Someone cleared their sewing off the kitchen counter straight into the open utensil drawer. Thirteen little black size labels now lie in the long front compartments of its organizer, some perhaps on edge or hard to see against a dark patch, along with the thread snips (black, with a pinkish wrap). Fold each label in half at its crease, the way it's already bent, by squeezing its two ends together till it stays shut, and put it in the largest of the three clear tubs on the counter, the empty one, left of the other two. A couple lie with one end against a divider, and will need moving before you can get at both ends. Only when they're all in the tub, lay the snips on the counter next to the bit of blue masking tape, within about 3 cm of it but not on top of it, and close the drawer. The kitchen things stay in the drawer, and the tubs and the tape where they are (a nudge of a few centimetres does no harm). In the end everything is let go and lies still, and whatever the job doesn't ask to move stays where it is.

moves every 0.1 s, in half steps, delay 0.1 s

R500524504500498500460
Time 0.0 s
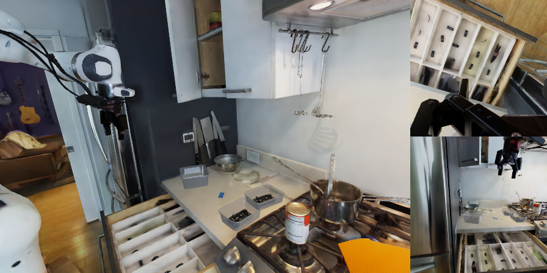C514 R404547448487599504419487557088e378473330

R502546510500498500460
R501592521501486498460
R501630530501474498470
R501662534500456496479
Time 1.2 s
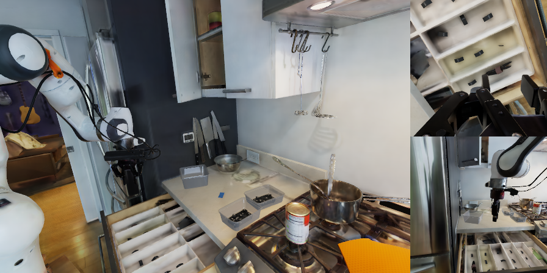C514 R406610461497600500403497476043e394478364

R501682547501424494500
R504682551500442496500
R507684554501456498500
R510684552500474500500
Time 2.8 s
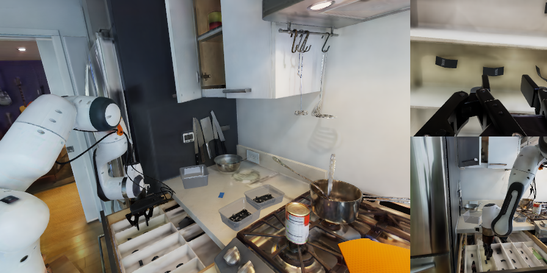C514 R407671470499600500419500442043e407513404

R504504506
R502504501
hold
hold
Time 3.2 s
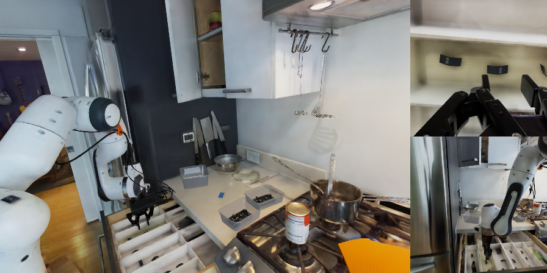C514 R407671471500600501419500442043e406513404

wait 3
R500510500
R501522503
R501538503497498501500
R500552504
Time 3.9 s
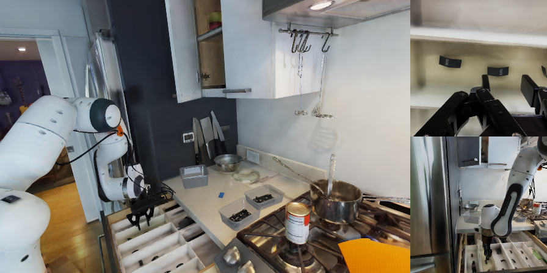C514 R407674471500600500419500442043e407516406

R500556504
R500556504
R501544507
R500530509
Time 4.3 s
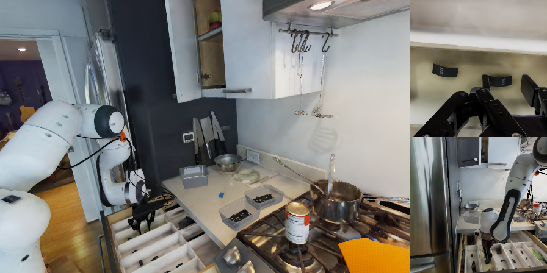C514 R407681470500600498419499441043e407520408

R499520511
R499514511
R499512511
R498512508
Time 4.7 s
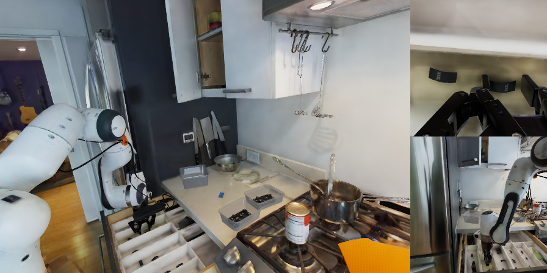C514 R407683471500600498419499441043e407523409

R499512506
R497512505
R497512505
R497512505
R497512505
R497512505
R498512504
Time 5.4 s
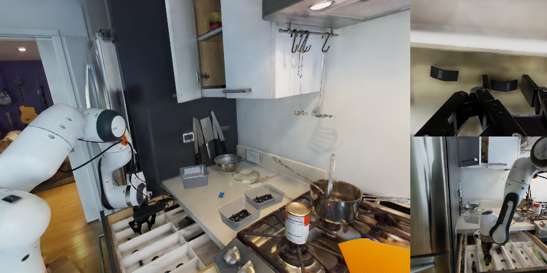C514 R407683471500600499419499441043e407523409

R497510501
R498510499
R498510499
R498510499
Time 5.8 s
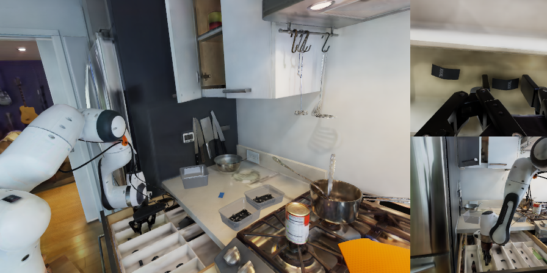C514 R407683472500600499419500441043e407523409

R498510499
R498510499
R498502499
R498496499
R498496499
R498496499
R498496499
R498496499
R498496499502500501460
R498496499502500501460
R497496496500500500460
R497498492500500500470
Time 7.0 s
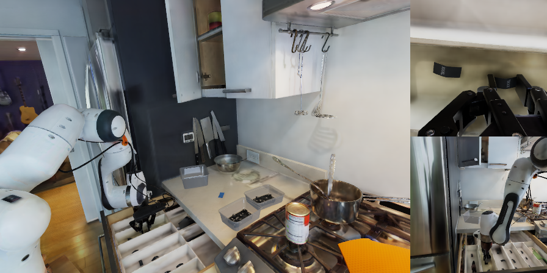C514 R407683472500600500419500441021e407523409

R499498493500500500480
R502500492500500500490
R502498492500500500495
R502498492500500500495
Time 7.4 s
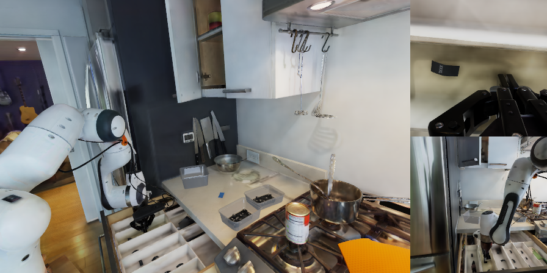C514 R407682472500600500419500441006e407521408

R502498492500500500495
R502498492
R502498492
R502498492
R502498492
R502498492
R502498492
R502498492
R502498492
R502498492
R502498492
R503476495
R504454495
R514408503
R524364510
R542328523500504500495
R556308527500504500495
R568308533504510500495
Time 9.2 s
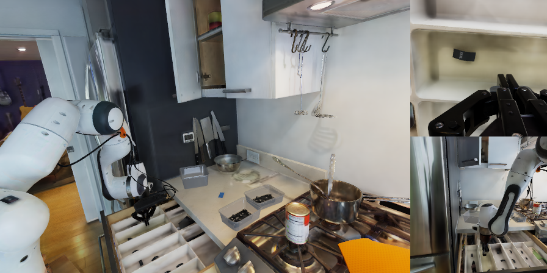C514 R412665478501600503418503443006e408513403

R575318537507514499495
R579338543512518499495
R583352549515522501495
R590368562518524500495
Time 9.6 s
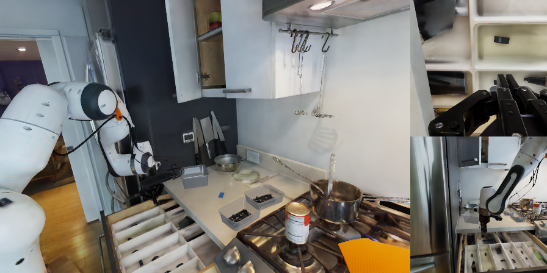C514 R426641487504599511413509452006e410501394

R597376574521528499495
R607390586521530499495
R613400593521532499495
R622420602521532499495
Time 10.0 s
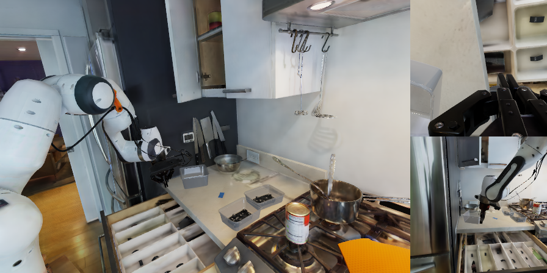C514 R442625499509597522407516467006e412499391

R627438609520532501495
R633474616517528502495
R636504622514524503495
R625544619510516503495
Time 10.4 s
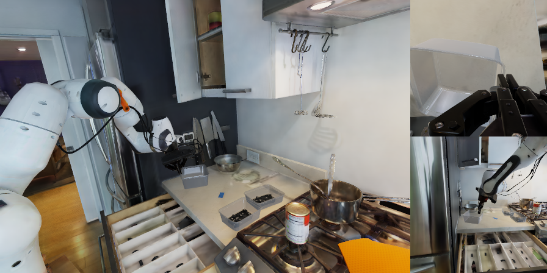C514 R462617512515594530404521482006e417506394

R616574614505512503495
R589586597503506504495
R568588580
R545566562
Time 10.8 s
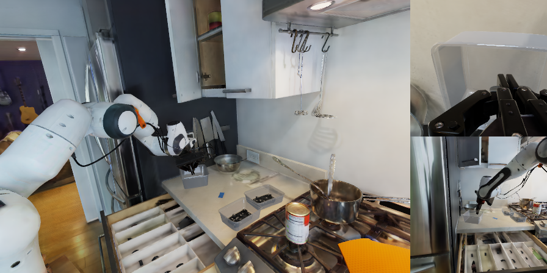C514 R476629523517594531403521488006e423522402

R533544547
R524522538
R518508531
R513496524
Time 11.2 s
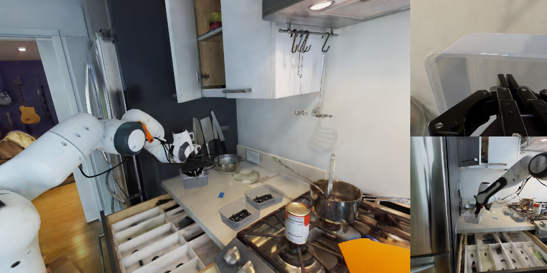C514 R479638527517593531403521489006e425534406

R506490519
R503486517
R502486514
R500486513
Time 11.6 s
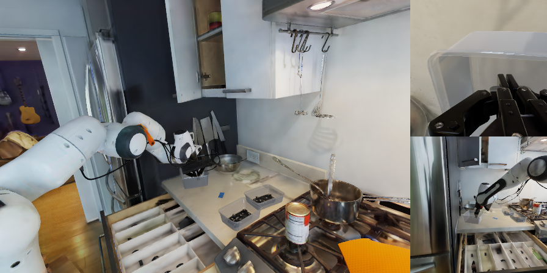C514 R480638528517593532403521489006e425537407

R498488513
R499488511
R498494508
R500498504
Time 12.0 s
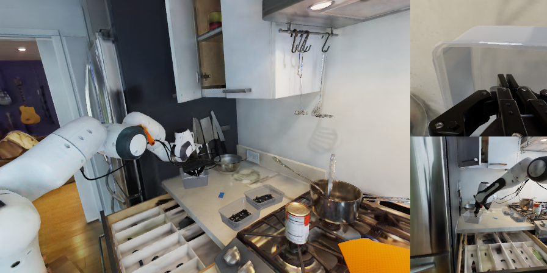C514 R480636530516594532403520488006e425537407

hold
hold
hold
hold
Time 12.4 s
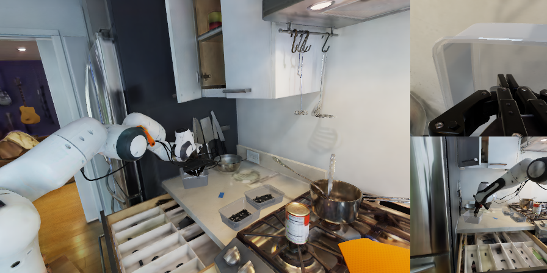C514 R480637530515594532403520487006e425538407

hold
hold
R498496499500500500514
R498496499500500500511
R493474496500500500509
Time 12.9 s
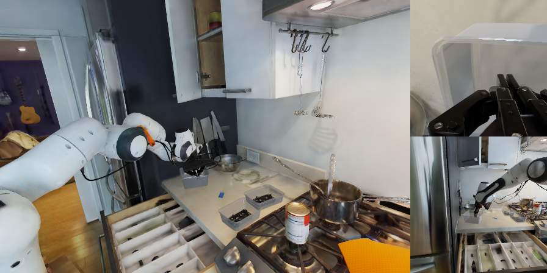C514 R480637530515594532403520487016e425538407

R486452493
R456416481
R425390466
R379396439490494502500
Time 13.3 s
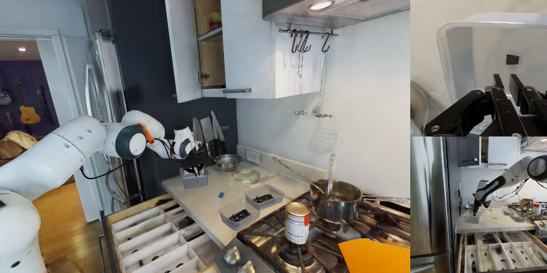C514 R477629532515593534403521486016e423532406

R346412414484488501500
R324458392474480503500
R320496376466474501500
R329538372462468501533
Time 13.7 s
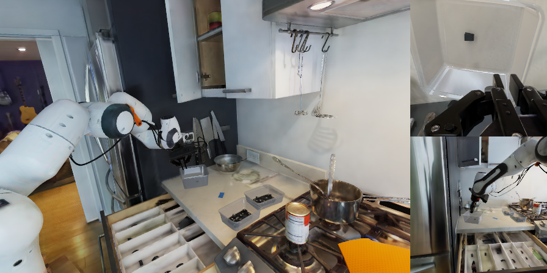C514 R454619526509596528405516475016e416517403

R342564376460462500533
R360592385461460499529
R376608395461458499520
R393626410465462499510
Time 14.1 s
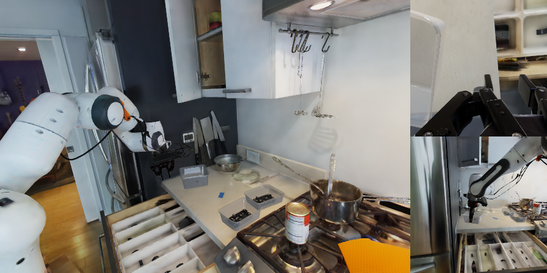C514 R429631512503600509411507454047e410512402

R405640425470466498500
R424658441479476497500
R440672450487482496500
R459670466494490495500
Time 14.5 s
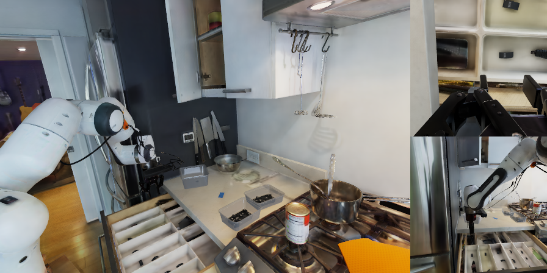C514 R413653503501600496419498441048e408520407

R477664480500496496500
R495636493503500495500
R503612504504502493500
R509574509504502493500
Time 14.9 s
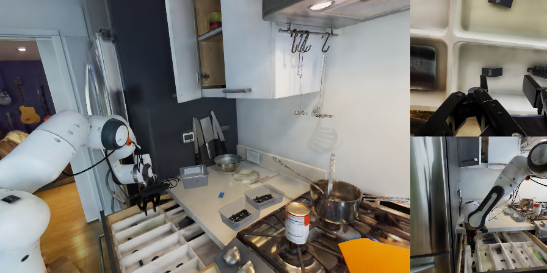C514 R409675498499600494421496439048e407531412

R511548514504502491500
R511528514504502491500
R510518512504502491500
R510512507502502492500
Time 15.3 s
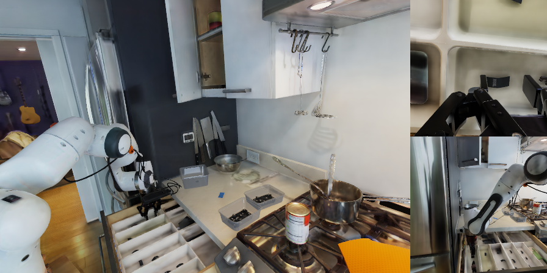C514 R409681499500600495421496439048e407538414

R509508504502502492500
R510506503502502492500
R509506500502502492500
R509506500502502492500
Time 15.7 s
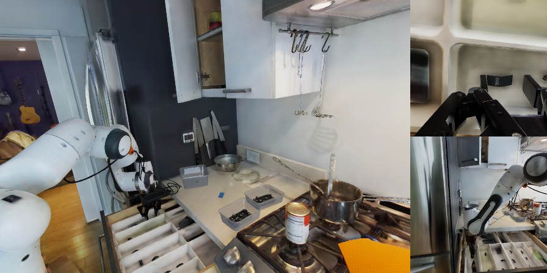C514 R409682500500600495421497439048e407539414

R509506500502502492500
R506504501501502494500
R504504502
hold
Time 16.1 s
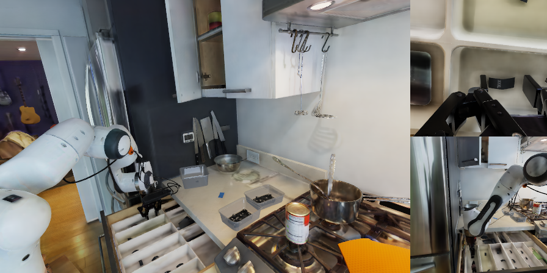C514 R410682499503600495420499440048e406539414

hold
hold
hold
hold
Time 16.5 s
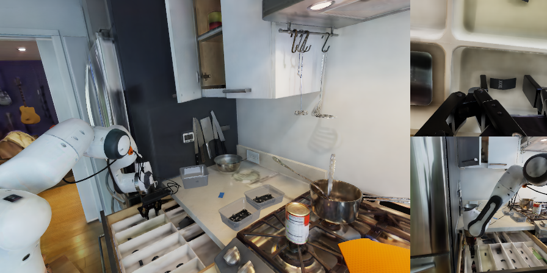C514 R410682500503600495420500440048e406539414

R500500500500500500460
R498502499500500500460
R498502499500500500460
R498502499500500500466
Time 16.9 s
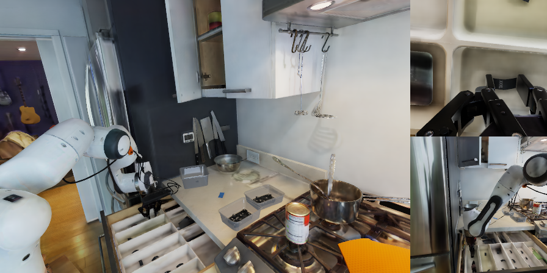C514 R410682500503600495420500440025e406539414

R498502499500500500476
R500500500500500500485
R500500500500500500495
R500500500500500500495
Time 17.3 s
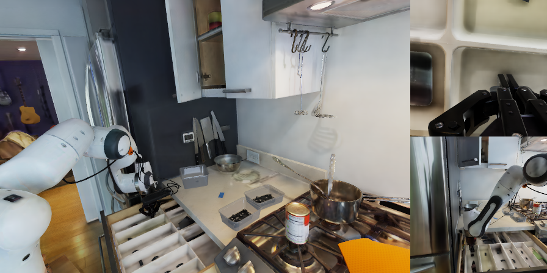C514 R410683500503600495420500440006e406539414

R500500500500500500495
hold
R500478500
R502454501
R509408504
R515364505
R530330503502508501495
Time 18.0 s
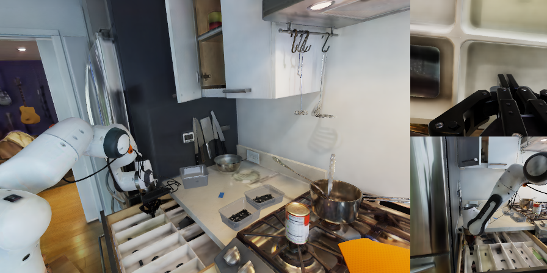C514 R411676504504600498420502440006e406535413

R541312498505516504495
R555312498512530508495
R564322496518542509495
R575338501524554510495
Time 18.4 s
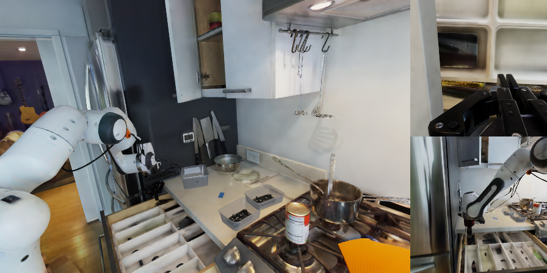C514 R421650511505600506413507450006e408522408

R581352508529562510495
R592370521535568510495
R602382528538572509495
R616402536538572509495
